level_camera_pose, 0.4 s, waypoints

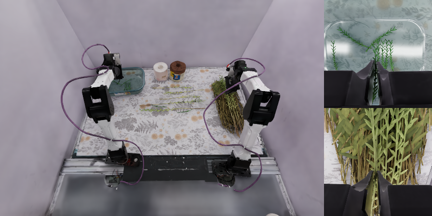R 425 777 589, 2 92 39, 100 -2 0, 6. L -312 722 695, -6 69 72, 100 1 7, 4. Camera 850, -2 86 52, 100 3 0
R606694397502592539600498500006 L422681424494569572600501507004

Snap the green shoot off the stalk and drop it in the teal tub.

R605697397499592538600500503000 L420696430496566575600501505000
